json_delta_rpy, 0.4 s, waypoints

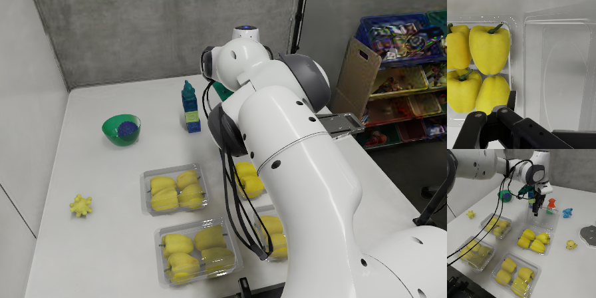R 762 -95 167, -4 -1 -100, 100 4 -4, 87. Camera -112 214 860, 73 -19 -66, -26 -97 0

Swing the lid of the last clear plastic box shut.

{"arm": {"position": {"x": -58.6, "y": -1.4, "z": 20.7}, "rotation": {"roll": 0.3, "pitch": 7.8, "yaw": 1.0}, "grip": 1.00}}
